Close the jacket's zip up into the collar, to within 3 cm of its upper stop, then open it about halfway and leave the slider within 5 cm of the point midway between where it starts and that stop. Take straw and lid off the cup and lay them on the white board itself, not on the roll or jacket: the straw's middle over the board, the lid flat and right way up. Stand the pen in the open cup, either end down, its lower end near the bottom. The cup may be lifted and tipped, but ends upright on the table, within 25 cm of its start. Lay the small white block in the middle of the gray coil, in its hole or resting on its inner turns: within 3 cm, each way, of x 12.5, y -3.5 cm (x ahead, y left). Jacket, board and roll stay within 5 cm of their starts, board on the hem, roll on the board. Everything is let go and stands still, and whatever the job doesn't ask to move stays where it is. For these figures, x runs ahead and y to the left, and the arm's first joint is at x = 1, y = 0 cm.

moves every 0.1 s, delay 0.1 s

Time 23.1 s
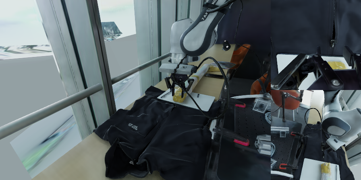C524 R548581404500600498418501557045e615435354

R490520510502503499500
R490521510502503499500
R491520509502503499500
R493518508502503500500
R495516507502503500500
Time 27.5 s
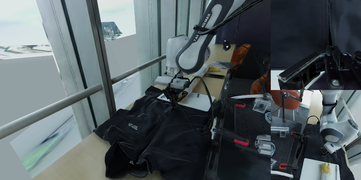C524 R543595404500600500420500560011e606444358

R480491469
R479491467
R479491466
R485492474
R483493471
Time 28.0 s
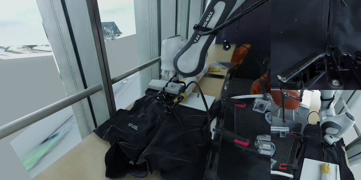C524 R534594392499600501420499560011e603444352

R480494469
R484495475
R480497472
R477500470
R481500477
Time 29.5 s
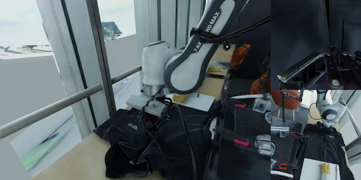C524 R511596360498600500420498560011e594450339

R480495469
R484495476
R482494472
R481492469
R485493475
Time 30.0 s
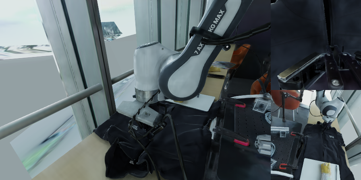C524 R505595350498600500420498560011e592451334

R484492471
R483492470
R486492475500500497490
R487492475500500497490
R489493478500500497490
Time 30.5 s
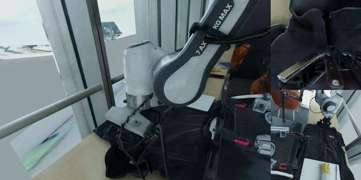C524 R498592338498600499420499560011e590453329

R491494480501500497490
R493495482501500497490
R495495485501500497490
R497496489501500497490
R498496491501500497490
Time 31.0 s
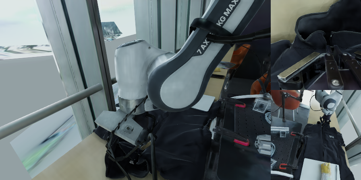C524 R494591331498600499420499560010e589454327

R499496492501500497490
R499497492501500497490
R499497492501500497490
R500497493501500497490
R502498496501500497490
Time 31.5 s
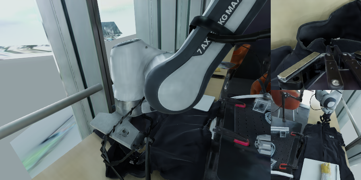C524 R492590329498600499420499560010e589455326

R503498498501500497490
R504498499501500497490
R504498499501500497490
R505498499501500497490
R505499500501500497490
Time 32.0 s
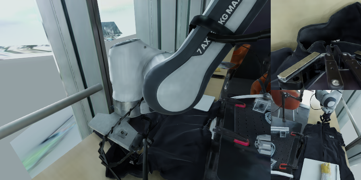C524 R491590328498600499420499560010e588455325

R504499501501500497490
R504500502
R503500502
R502501503
R502501503
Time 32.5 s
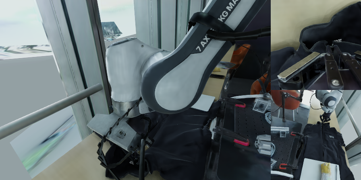C524 R492590327500600499420501561010e588455325

R502500503
R501500502
hold
hold
hold
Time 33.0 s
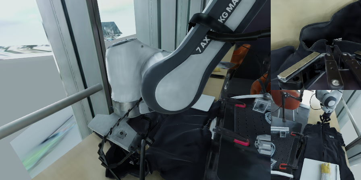C524 R493590328501600500420501560010e588456325

hold
R505502509
R510504519
R517506531
R523508539
R521506533
R523505535
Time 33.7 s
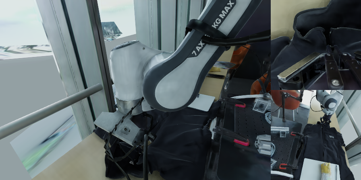C524 R496593337503600501421501561010e588455327

R524503536498499503490
R520499529498498503490
R523498532498498503490
R525497535498498503490
R521496528498499504490
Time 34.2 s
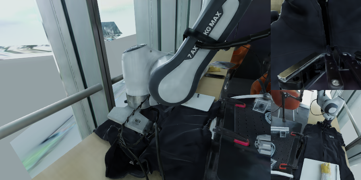C524 R503596348504600501421502561010e589454332

R523496532498499504490
R524496533498499504490
R520495528498499504490
R520495528498499504490
R518495525499499504490
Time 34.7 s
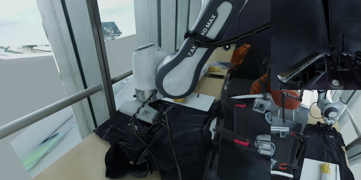C524 R510597359504600501421503561010e591452337

R516495522499499504490
R514495519499499504490
R511494516498499504490
R510494514498499505490
R508494513498499505490
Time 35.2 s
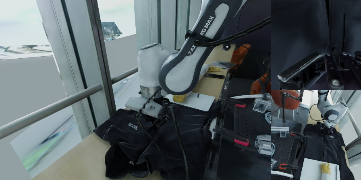C524 R515597365505600501421503561010e593451339

R508495512498499505490
R507495511498499505490
R506495510498499505490
R505495508498499505490
R503494506498499505490
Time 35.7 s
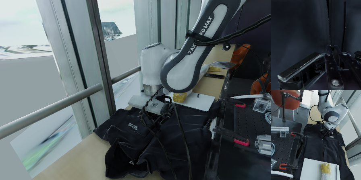C524 R517598369505600501421503561010e593451341

R502494504498499505490
R501494502498499505490
R500494502498499505490
R500494502498499505490
R499494502499499505490
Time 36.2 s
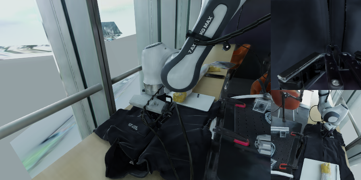C524 R518597369503600501421502561010e594450341

R499495500499499504490
R499497498
R498498497
R497499498
R497500498
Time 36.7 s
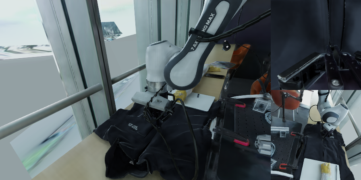C524 R518596370500600500420500560010e595448342

R497500498
R498500499
R498501500
hold
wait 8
R499501500500500499530
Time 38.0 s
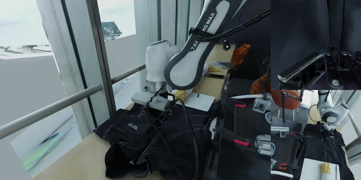C524 R518596369500600500420500560010e595448342

R499501500500500499530
R499501500500500499529
R501502500500500499520
R502503499500500499511
R503503499
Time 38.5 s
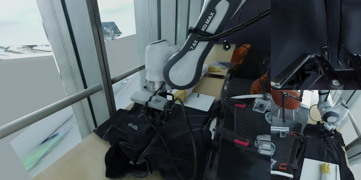C524 R517596370499600500420499560039e595449342

R502502499
R501500500
hold
hold
hold
hold
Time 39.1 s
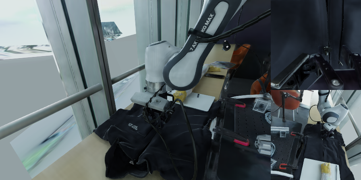C524 R517596370500600500420500560041e595448342

hold
R501488500
R501478500
R505460509503499498500
R509446518506498496500
R515446530510496494500
R519452538513495493500
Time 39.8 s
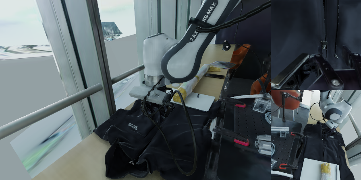C524 R517586373503600503419501558041e598445341

R521463541514495493500
R518478530511496495500
R518481530512496494500
R519480532513496493500
R520476537515495493500
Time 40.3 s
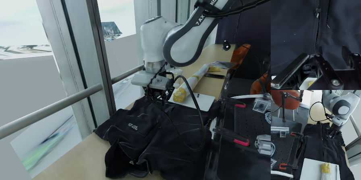C524 R523576386510598517414500552041e602440338

R515479528511497495500
R515478530511496495500
R516477534512496494500
R518475540514495493500
R514480530511496495500
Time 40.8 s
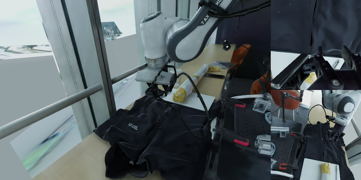C524 R528570399517594531411500546041e603438337

R515481530511496496500
R516481532512495495500
R519479538513494494500
R516483528510495496500
R517484529509495496500
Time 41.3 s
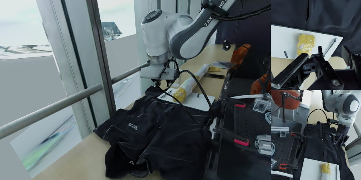C524 R532565411520588543409501541041e604438337

R519484531510494495500
R522484536511493494500
R518488526509495496500
R520491526508494496500
R521493528508493495500
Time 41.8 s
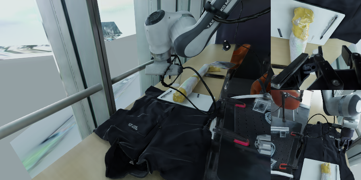C524 R538559425523581554406504535041e604437338

R523493534509492495500
R518496524507494497500
R517499526507493497505
R517501528507492497505
R519501534508490497500
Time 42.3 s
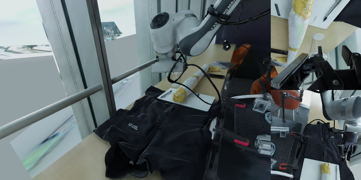C524 R546555438526573564405508530046e605437339

R515504525506492498500
R516504526505492498500
R516504528506491497500
R518503534507490496500
R515505524504492498500
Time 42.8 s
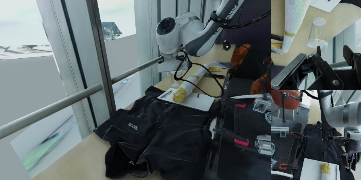C524 R553553451526564573403512523046e604439340

R516506525504492498500
R516506528505491497500
R519505534506490497500
R515507525504492498500
R515510527503492498505
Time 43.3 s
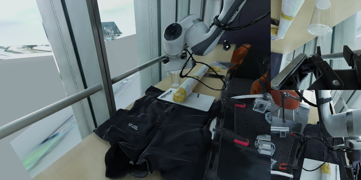C524 R559551462524556579403516518046e602441342

R514511530503492498505
R514511536504491497500
R510512529502493498500
R506517528501494499500
R502521524499495501500
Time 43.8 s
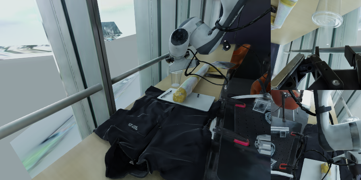C524 R566551475523549584403521514051e599445346

R500522523499495501500
R501522521498495501500
R501521518498495501500
R499519513498496502500
R499518510497496502500
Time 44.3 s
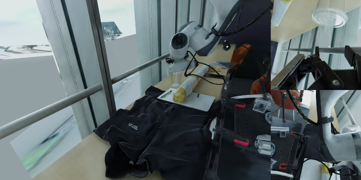C524 R568554482522548585403521513051e597450349

R498517508497496502500
R498517507497496502500
R499518507497496502500
R499518507497496502500
R499518505496496502500
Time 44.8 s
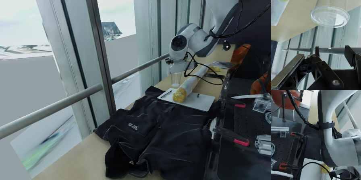C524 R568556486522547585403522513051e595453352

R499516503496496502500
R498515501496497502500
R498514499496497502500
R498513498496497502500
R498514497496497502500
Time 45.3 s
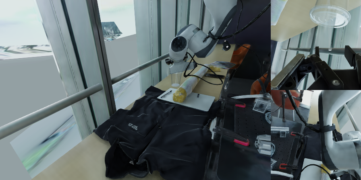C524 R568557487521547585403521512051e595455353

R499512498497497502500
R500508499498498501500
R500504499
hold
R498499499
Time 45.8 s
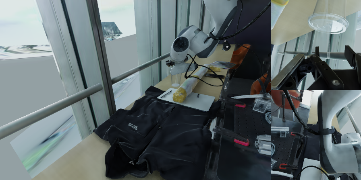C524 R568560486519550584403521509051e595455354

R498499499
hold
hold
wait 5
R503502506500501500492
R505505512500501501492
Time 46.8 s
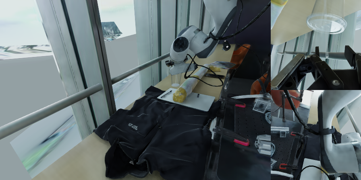C524 R568560486518550585403520509049e595456355

R507508519500501501485
R508512525500501502491
R506514525500500502486
R504515524500500502493
R500512517500500501495
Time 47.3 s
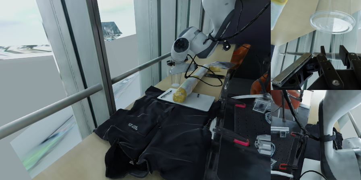C524 R571562492519550584402519511029e595458358

R497508511
R495505505500499501474
R495504503500499501474
R496503502499500501476
R498503502499500501486
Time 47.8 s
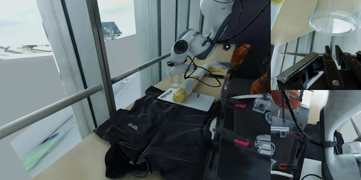C524 R571563495519549585402519511010e595461361

R500502502499500501495
R501502501
R501502500
R501502499
R500503499
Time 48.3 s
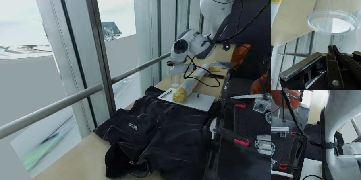C524 R571563496518550585402518511005e595461361

R500502499
R501502499
R498492497
R496481496
R493463494
R490445492
R489431489
R491424486
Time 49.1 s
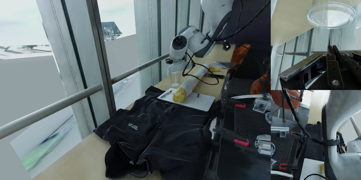C524 R567554497516550585402516509005e598456360

R495426481
R498430478499502497496
R502444477498502497496
R505457477498502497496
R509475480498503497496
